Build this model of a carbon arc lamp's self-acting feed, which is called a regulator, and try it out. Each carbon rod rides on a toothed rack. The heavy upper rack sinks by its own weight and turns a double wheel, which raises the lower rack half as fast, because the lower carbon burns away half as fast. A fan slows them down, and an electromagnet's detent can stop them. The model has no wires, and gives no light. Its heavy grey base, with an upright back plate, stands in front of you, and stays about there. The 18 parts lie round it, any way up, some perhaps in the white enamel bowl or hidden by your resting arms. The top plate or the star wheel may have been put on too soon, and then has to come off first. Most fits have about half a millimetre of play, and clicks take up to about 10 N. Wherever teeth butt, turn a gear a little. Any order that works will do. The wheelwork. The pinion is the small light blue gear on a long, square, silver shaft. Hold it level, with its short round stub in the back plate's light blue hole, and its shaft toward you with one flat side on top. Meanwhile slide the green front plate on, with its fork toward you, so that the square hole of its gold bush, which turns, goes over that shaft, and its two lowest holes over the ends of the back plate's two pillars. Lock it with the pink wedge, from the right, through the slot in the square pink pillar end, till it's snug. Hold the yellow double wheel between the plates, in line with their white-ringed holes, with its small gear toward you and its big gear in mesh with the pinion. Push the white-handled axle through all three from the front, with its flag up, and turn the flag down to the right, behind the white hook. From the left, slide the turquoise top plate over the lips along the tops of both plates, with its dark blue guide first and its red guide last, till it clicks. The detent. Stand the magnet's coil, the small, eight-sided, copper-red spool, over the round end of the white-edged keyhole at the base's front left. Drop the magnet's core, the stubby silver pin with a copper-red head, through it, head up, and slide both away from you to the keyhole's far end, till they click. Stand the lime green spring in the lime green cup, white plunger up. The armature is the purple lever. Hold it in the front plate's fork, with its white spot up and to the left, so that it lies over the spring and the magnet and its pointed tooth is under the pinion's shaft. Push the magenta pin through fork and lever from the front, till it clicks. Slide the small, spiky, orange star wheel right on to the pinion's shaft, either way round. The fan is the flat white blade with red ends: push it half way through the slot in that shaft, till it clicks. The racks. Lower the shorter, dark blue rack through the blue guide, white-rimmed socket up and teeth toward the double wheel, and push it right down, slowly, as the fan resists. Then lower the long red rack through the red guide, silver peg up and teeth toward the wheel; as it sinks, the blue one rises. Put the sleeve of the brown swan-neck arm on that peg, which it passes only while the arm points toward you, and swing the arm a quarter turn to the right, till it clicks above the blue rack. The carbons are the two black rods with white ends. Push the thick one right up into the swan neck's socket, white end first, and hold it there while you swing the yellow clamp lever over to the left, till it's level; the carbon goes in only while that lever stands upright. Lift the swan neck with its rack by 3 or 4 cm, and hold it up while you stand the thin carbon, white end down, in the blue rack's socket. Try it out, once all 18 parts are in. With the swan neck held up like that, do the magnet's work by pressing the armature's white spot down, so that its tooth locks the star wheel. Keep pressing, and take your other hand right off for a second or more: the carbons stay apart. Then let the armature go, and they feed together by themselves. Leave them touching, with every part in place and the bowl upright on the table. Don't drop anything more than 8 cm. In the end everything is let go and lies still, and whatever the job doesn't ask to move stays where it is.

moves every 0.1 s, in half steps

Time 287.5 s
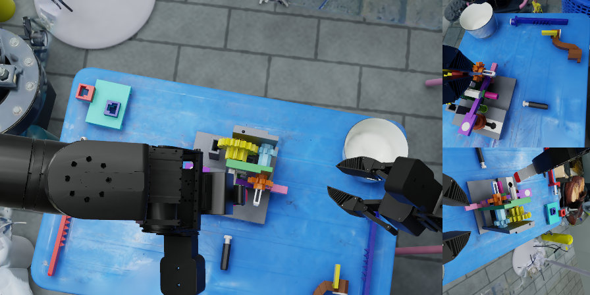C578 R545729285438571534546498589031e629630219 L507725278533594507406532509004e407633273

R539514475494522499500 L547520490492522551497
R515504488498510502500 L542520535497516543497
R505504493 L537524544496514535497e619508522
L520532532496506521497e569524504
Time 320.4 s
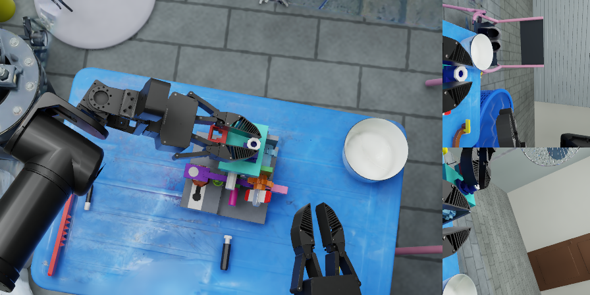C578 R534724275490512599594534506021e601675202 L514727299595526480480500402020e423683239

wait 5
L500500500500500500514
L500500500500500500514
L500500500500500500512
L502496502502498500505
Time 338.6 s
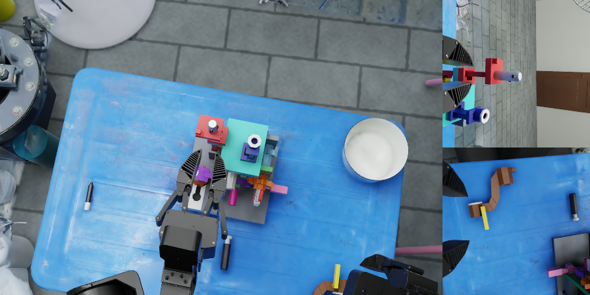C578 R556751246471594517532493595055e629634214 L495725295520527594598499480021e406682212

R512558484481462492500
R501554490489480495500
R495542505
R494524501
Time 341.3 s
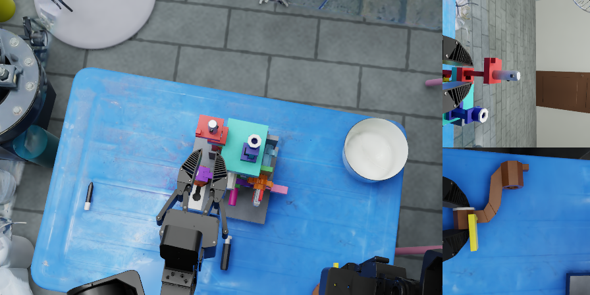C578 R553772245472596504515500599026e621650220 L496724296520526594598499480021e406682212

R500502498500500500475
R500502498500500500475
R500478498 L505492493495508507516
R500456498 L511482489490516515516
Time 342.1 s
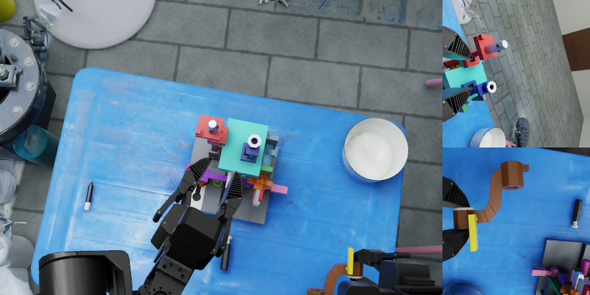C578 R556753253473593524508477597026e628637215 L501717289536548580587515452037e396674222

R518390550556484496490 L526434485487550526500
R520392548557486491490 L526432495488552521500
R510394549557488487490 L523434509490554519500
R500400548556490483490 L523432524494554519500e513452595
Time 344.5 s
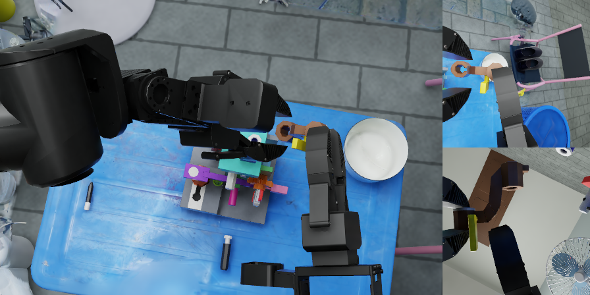C578 R532687296495495600454412493026e601675209 L521691296569572501485516402037e401642267

L521522506502506500500
L518520502
L514516502500502500500
L516514502
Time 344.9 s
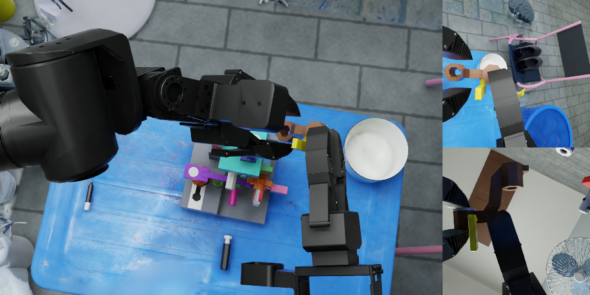C578 R532687296495495600454412493026e601675209 L524695297569572500483516403037e403643268

L516516500500504500500
L514512500
L510512501
L512510501
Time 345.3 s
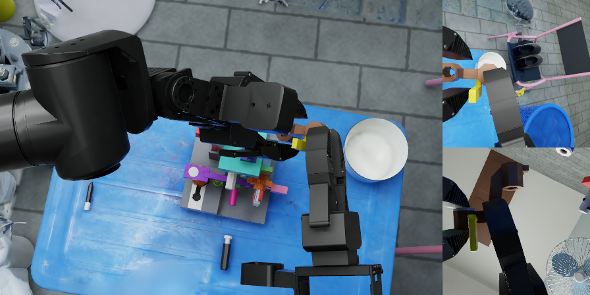C578 R532687296495495600454412493026e601675209 L526697297569572499481516403037e406644269

L512510501
L510508499
L506504499500500500463
L504502502500500500463
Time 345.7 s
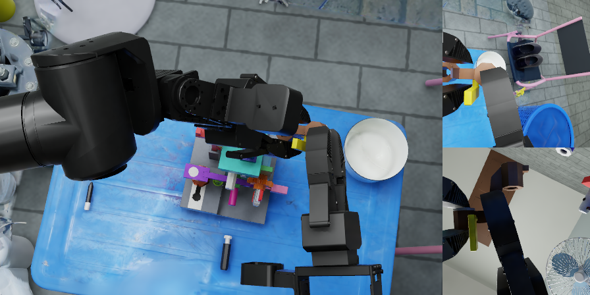C578 R532687296495495600454412493026e601675209 L528699297569572499481516403019e407645269

L504502502500500500474
L502500500500500500489
L502500500500500500489
L502500500500500500489
R498498500500498500514
R498498500500498500514
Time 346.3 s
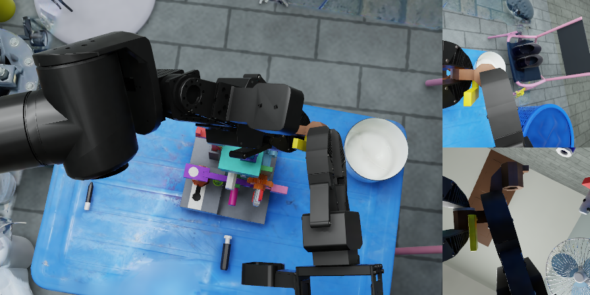C578 R532687296494495600454412493030e602675209 L528699298569572499481516403012e407645269

R498498500500500500511
R500500500500500500505
hold
hold
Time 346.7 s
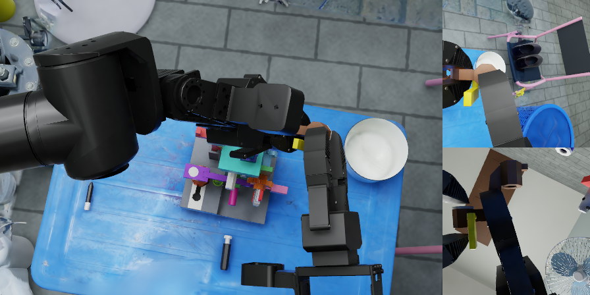C578 R532687296494495600454412493038e602675209 L528699298569572499481516403012e407645269

hold
hold
R501502488
R501502476
R502504482e501500490 Le498500498
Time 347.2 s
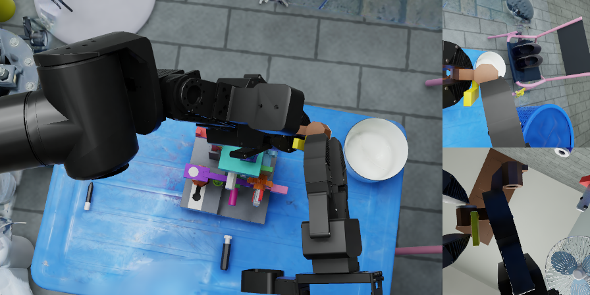C578 R532687293494495600454412493038e602675208 L528699298569572499481516403012e407645269

R503504494e501500506 Le498500498
R501502476
R499500478e501500492 Le498500498
R502508468
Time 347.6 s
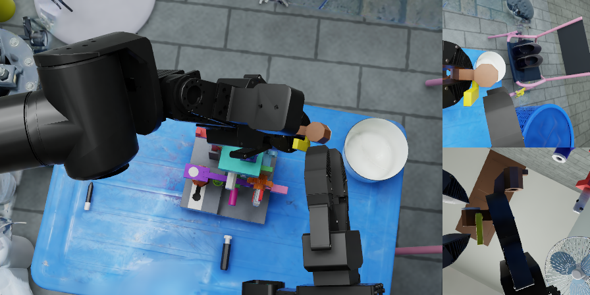C578 R532687290494495600454412493038e602674207 L528699297569572499481516403012e407645269

R504502467 L494498499507508505490
R501506478e501500492 L494498499507508505490e498488504
R502504484 L492494497509510505490
R501500490 L477494495516524514490
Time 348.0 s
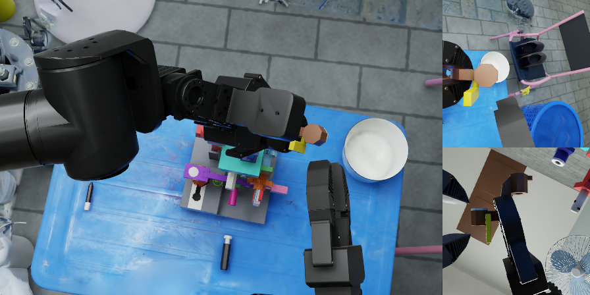C578 R533687285494495600454412493038e602674205 L526699297565576498473521406012e407642271

R501502494 L468490498523536524490
L464488500525542525490
L464488498523546525490
L462490500521546526490
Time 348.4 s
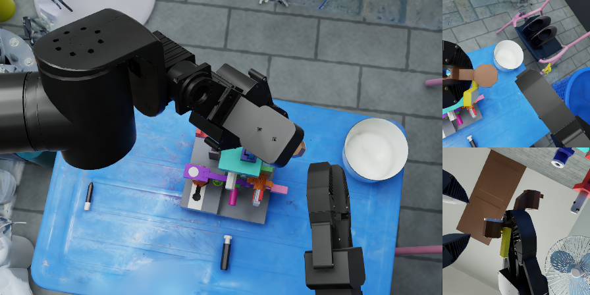C578 R533687285494495600454412493038e602674204 L519697296551586494445527421012e408632274

L460490503519546524490
L460492503515548522490
L460492505513548523490
L462490504510548521490
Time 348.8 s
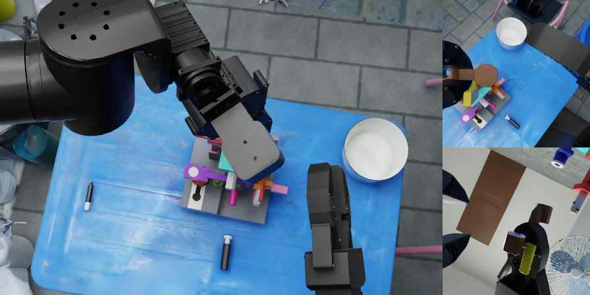C578 R533687285494495600454412493038e602674204 L510695296531594488414522453012e411622277

L462490502507550521490
L460490505502550520490
L461490507502550518490
L461492507498550516490
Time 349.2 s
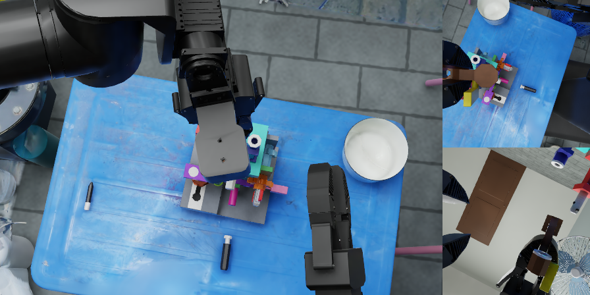C578 R533687285494495600454412493038e602674204 L502693295511598481401509490012e417618280

L462492504496550517490
L468498506496542515490
L474502503493536511490
L484518502495520507490
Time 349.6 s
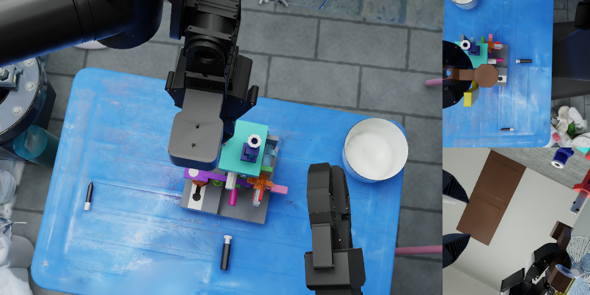C578 R533687285494495600454412493038e602674204 L496693296496597476402500519012e425618283

L494534503498506502490
L496524500
L498508498
hold
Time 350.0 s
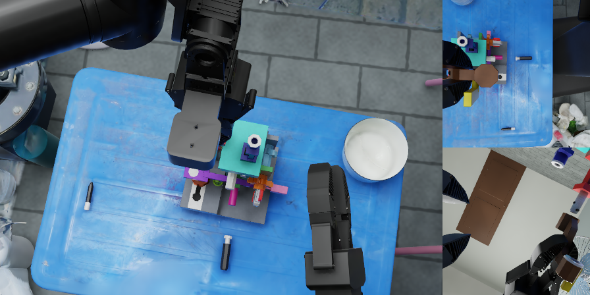C578 R533687285494495600454412493038e602674204 L496696296495597476402500521012e426620283

hold
L500502502
L500504502
L498508502
L498510500
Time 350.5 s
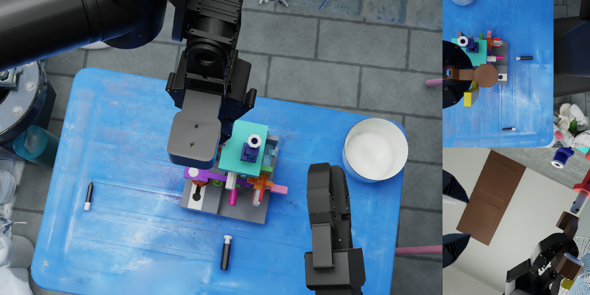C578 R533687285494495600454412493038e602674204 L496697296495597476402500521012e426620283

L500510500
L500510500
L498512500
L498516500
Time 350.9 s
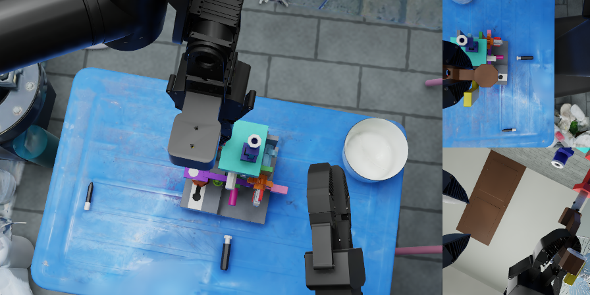C578 R533687285494495600454412493038e602674204 L496699296495597476402500521012e427621283

L500516500
L500516498
L500516498
L498516500
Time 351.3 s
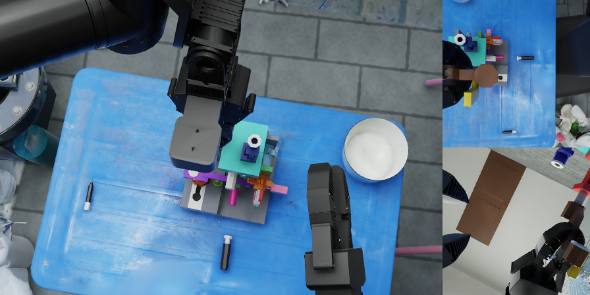C578 R533687285494495600454412493038e602674204 L496702296495597476402500521012e427623283

L498518500
L498518498
L498518498
L498518498
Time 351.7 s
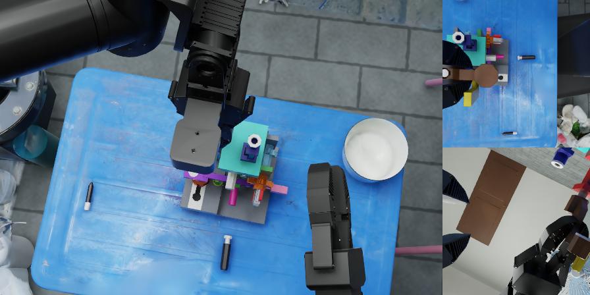C578 R533687285494495600454412493038e602674204 L496705296495597476402500521012e428624283

L498518498
L498514498
L498512498
L500510500
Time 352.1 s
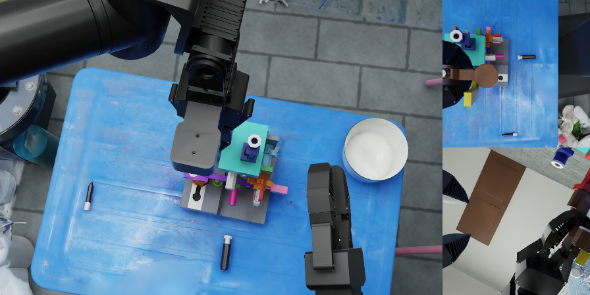C578 R533687285494495600454412493038e602674204 L496707296495597476402500521012e428625283

L500506500
L498504498
L498504498
hold
hold
L500500500
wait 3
L502500500500488500490
L506500499500476500490
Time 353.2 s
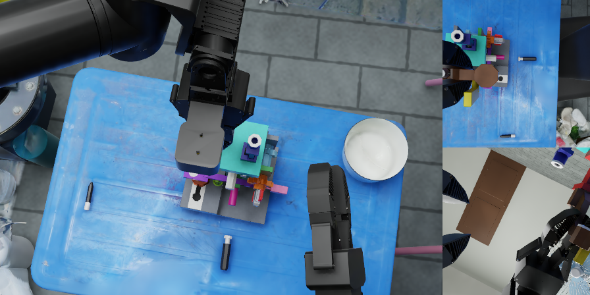C578 R533687285494495600454412493038e602674204 L497708296496597475401500515012e427626282

L508500499500464500490
L510500499500456500490
L510500499502454500490
L510500501502456500490
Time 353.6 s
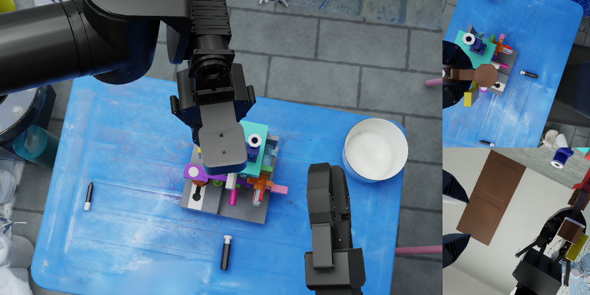C578 R533687285494495600454412493038e602674204 L499708296504597476401500483012e421626281

L508500501500456500490
L508500501500454498490e473514489
L508500503500454498490e475516489
L508500503500454500490
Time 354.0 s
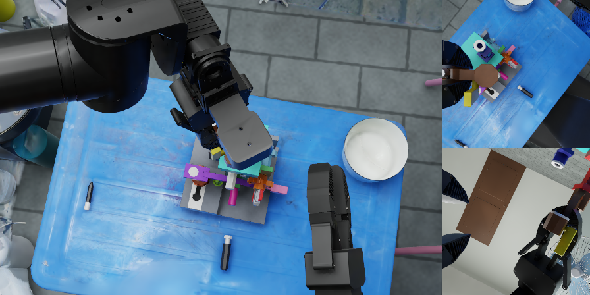C578 R533687285494495600454412493038e602674204 L501708297512597478413500451012e416627279

L509500505500454500490
L509500505500454500490
L507500505500452500490
L507500505500452500490
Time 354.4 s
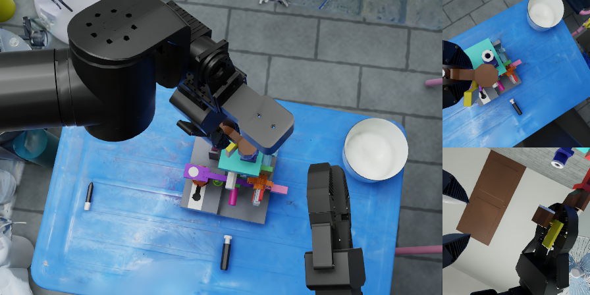C578 R533687285494495600454412493038e602674204 L503708299519597484436500423012e414629278

L507500507500452500490
L505500507500452500490
L505500507500452500490
L505500507500452500490
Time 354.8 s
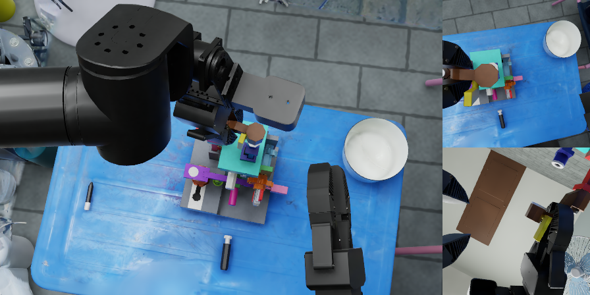C578 R533687285494495600454412493038e602674204 L504708301523597492467500406012e416634278

L505500505500464498490e513540492
L502500504500474498490
L502500502500486500490
hold
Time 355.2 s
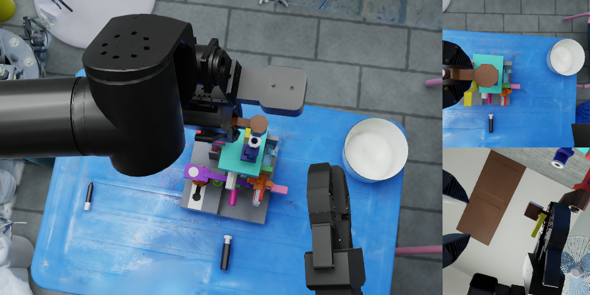C578 R533687285494495600454412493038e603673205 L504708302524597496482500402012e418639277

hold
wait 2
R516520500491490505500 L498500500500500500514
R534538500483480508500 L498500500500500500514
R554560494470466516500 L496488500500500500512
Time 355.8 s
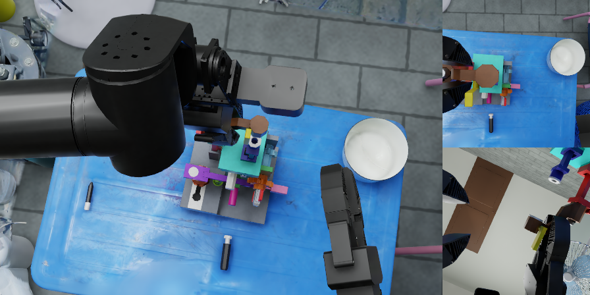C578 R537693285485503599458409497038e610667210 L504708302524597496482500402022e418639277

R561578489458458523500e621332522 L494476501500500500505
R553588470442470539500e609332485 L490458503
R545592451428482557500e593336471 L489446505
R521574435422502574500e568372476 L491452507
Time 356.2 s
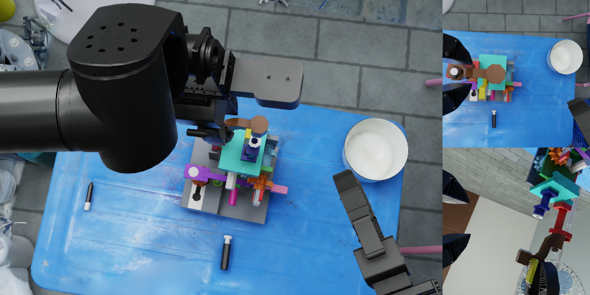C578 R543708283470526592466407515038e622651212 L502700302524597496482500402025e416635277

R502556427419520582500e546402483 L495464505
R483544425419534580500e527438489 L496482500
R472540429420542574500e515464494 L498492502
R464538434427546565500e504492500 Le496484502
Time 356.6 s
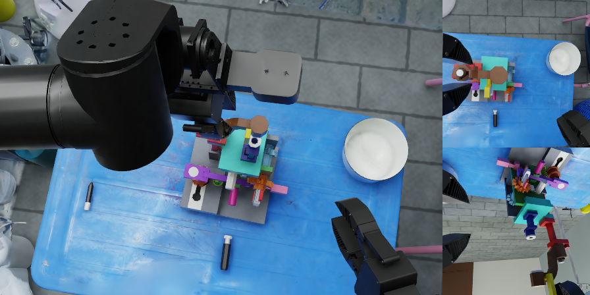C578 R542719272470552580506418556038e626642211 L501697302524597496482500402025e416633278

R465538442432548556500 Le496482502
R462542452437550548500 L499496506
R459540462444550539500
R453540473447552532500
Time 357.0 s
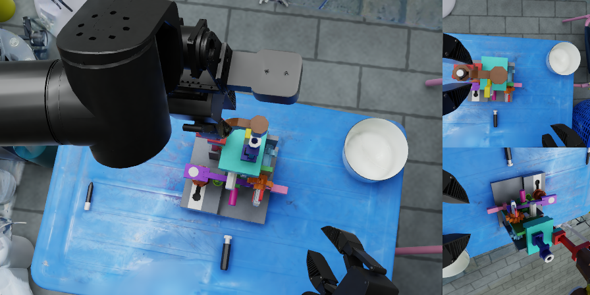C578 R536728262475575561549455575038e623648211 L501697302524597496482500402025e415631278

R454540483453550526500
R449542494456552519500
R448544500459552515500
R442544503461554513500
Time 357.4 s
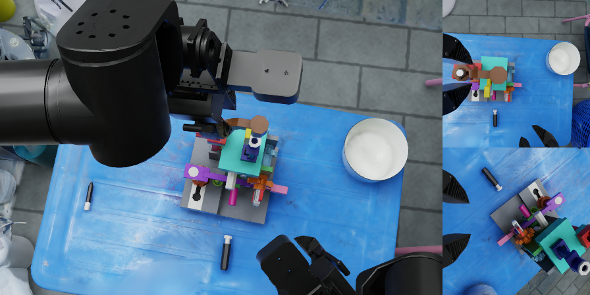C578 R525737259483589542579487559038e609667210 L501697302524597496482500402025e415631278

R441546499461554511500 Le496484502
R439546495461556507500 Le496482502
R441548493462558502500 L498498504
R437548491464558500500
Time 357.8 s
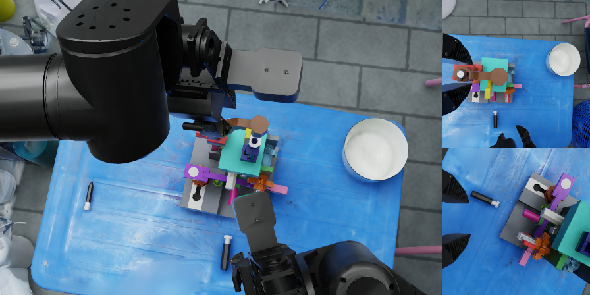C578 R512746258493598520597502523038e589682209 L501697303524597496482501402025e415629279

R438548489463560496500 L500502496
R446558490469552494500
R453568493475542493500
R475560495487522495500
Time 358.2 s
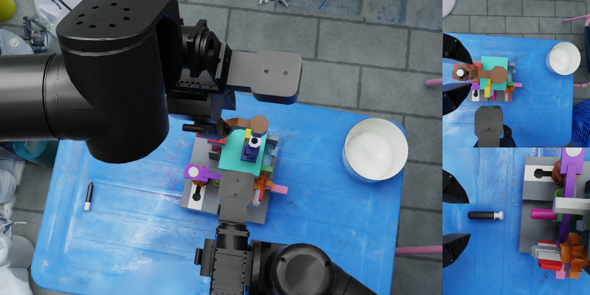C578 R502758256500600502599500487038e574688212 L501697302524597496482500402025e415629279

R489548495496504498500 Le498484502
R502528500 Le498484502
R498508502 L498498504
R496498502
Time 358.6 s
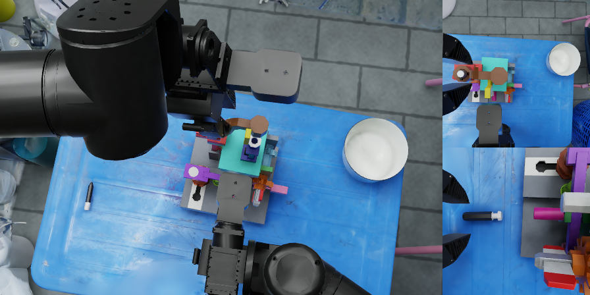C578 R502763255501600500599499486038e572688212 L501697303524597496482501402025e415627279

R496498500
R496498500
R496498500
R496498502
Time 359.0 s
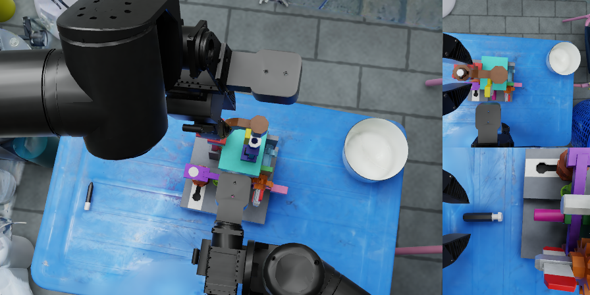C578 R502763256501600500599499486038e572688212 L501697302524597496482500402025e415627279

hold
hold
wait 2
R500516498
R500530496
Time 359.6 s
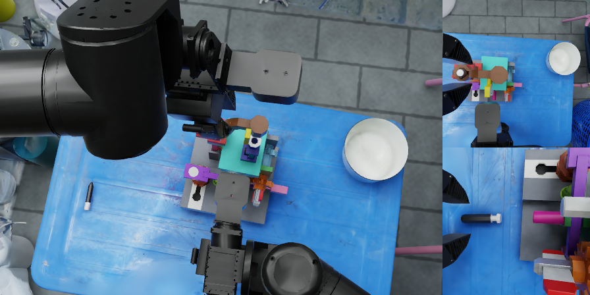C578 R501765256500600501599500486038e572688213 L501697302524597496482500402025e415627279

R502524496
R502518498
R500518502e506496519
R500520500498502500500e509496523
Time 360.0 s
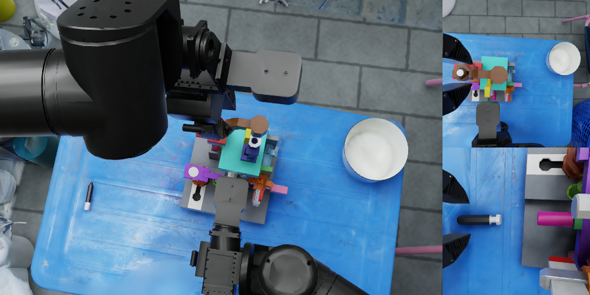C578 R501769255500600500599500486038e572688214 L501697302524597496482500402025e415627279

R504516504
R504514502
R504514500
R502516500
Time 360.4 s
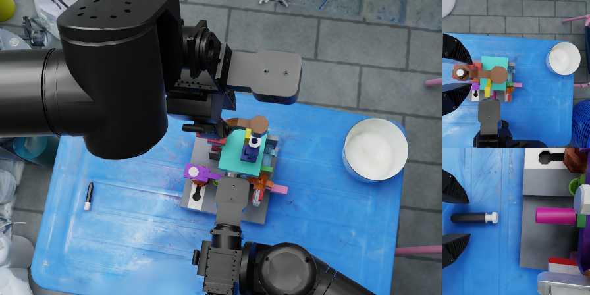C578 R502772255500600499599500486038e572688216 L501697302524597496482500402025e415627279

R500510500
R500506502500500500462e506496515
R500504502500500500462e508496517
R506502503502500498473
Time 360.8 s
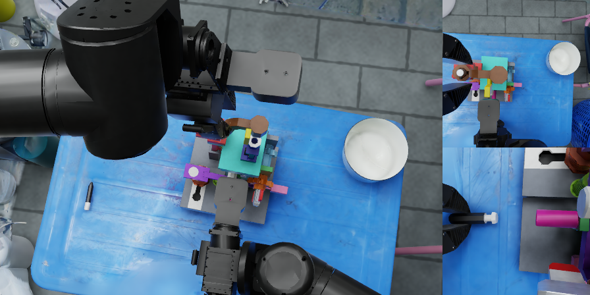C578 R501773255500600499599500486013e573687218 L501697302524597496482500402025e415627279

R504502502500500500488
R504502500500500500488
R504502500500500500488
R504502500
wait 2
R502476500 L493496491505512493500
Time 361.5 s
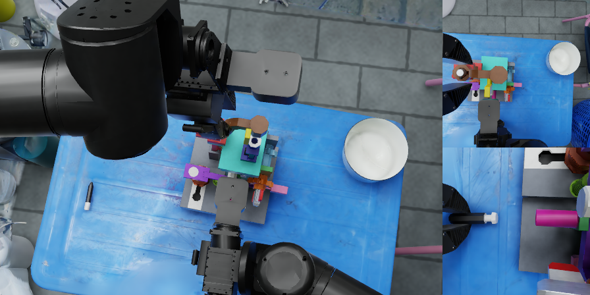C578 R502772255501600499599499487013e574687218 L502697302525597496480501402025e413626278

R502450500 L484494482511526489500
R501430508510482521490 L466490468522544483500
R507426511521464540490 L458486455529558476500
R524432515529454543490 L458488451532562478500
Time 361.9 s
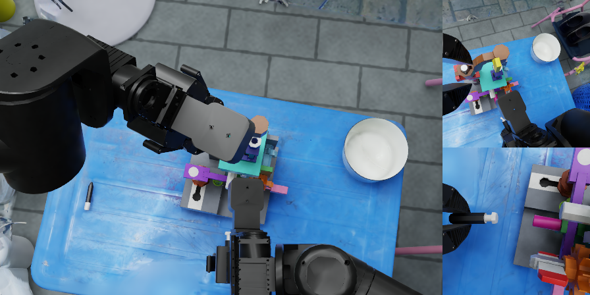C578 R503761256486599505599514500014e585683217 L497694298537593502455520413025e397623269

R518432518534452546490 L465490456536562480500
R522434518537452544490 L482490466538560479500
R522436518539454544490 L493490477540558479500
R521436522541456542490 L511488493544556481500
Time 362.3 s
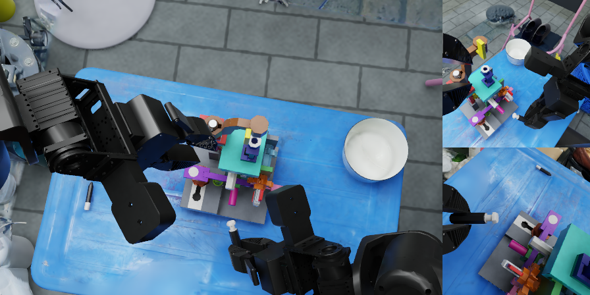C578 R506748260449584520582540541014e609667216 L494691291554584508428551452025e382622255

R524438529545458541490 L521490506546552483500
R521440538547460541490 L527490511545546485500
R523446546547464539490 L528490513543542485500
R527450559549468539490 L523492507531530490500
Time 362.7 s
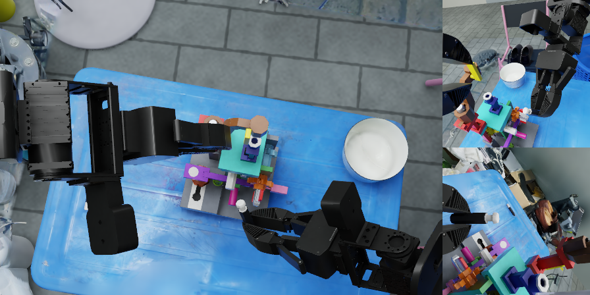C578 R511732271417550525546537580014e619656214 L501688293569571513428569504025e382623255

R530450567553472538490 L513498507522518495500e504512504
R531450577555478540490 L508498503510508497500e502512500
R527450579555480542490
R523460574548486533490
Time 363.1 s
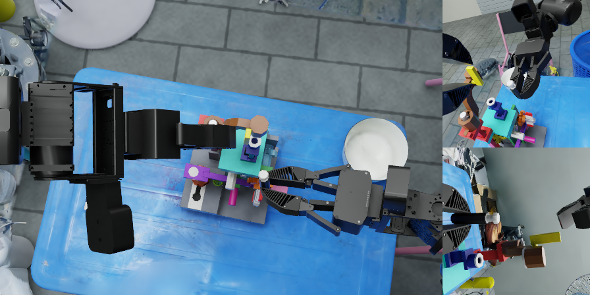C578 R516720284403512520522512597014e612664216 L502687293571569513429570512025e382624255

R516468571539492526490
R495482563520498516490e437550529
R477496563507502505490e453532528
R474496549
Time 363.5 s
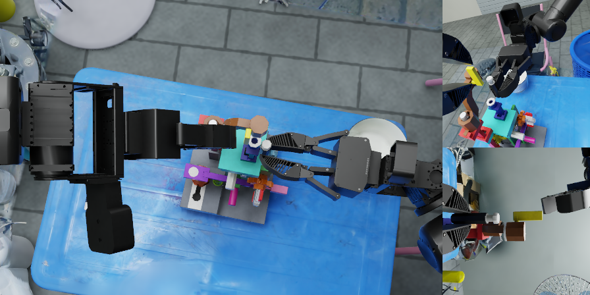C578 R515718295402501518518501598014e601673221 L502687293571569513430570512025e382624255

R475494543
R485498524
R493496509
hold
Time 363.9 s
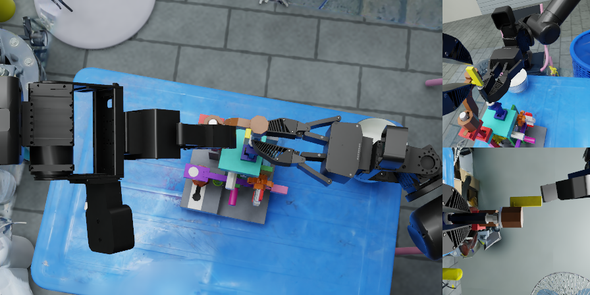C578 R512717300402500519519500598014e598675225 L502687293571569513430570512025e382624255

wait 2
R498498500498502500490
R498496498498504498490
R500492496
R500488496
